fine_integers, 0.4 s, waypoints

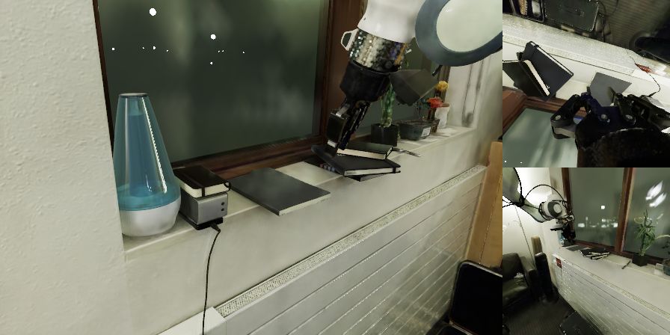R 687 143 111, 35 -3 -94, -21 97 -11, 45. Camera 317 683 278, 72 -62 -31, -65 -76 0
68733,14268,11133,-3150,27728,-969,4465

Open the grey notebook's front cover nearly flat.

69185,14204,5780,-8411,29836,-734,4380
